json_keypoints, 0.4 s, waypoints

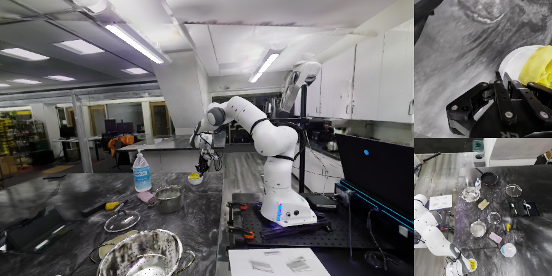R 415 -552 45, 17 17 -97, 70 67 24, 5. Camera 225 740 540, 10 -98 -15, -99 -9 -5
{"arm": {"points": [394.4, -572.6, 161.5, 406.1, -560.4, 42.0, 423.9, -543.2, 48.2]}}

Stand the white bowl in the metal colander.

{"arm": {"points": [395.7, -561.4, 268.8, 408.2, -547.5, 149.8, 422.4, -533.8, 154.7]}}
